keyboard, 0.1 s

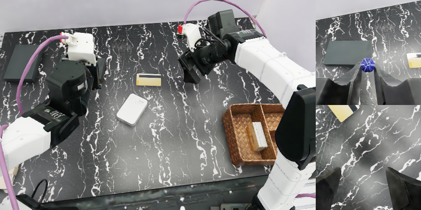R 148 598 446, -48 80 35, 58 0 81, 72. L -166 510 389, -2 22 97, 100 8 0, 19. Camera 708, 5 89 46, 100 -6 0

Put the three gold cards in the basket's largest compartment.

R> a7 f3 w3 q2 L> a9 f3 s2 i1 q1 x19
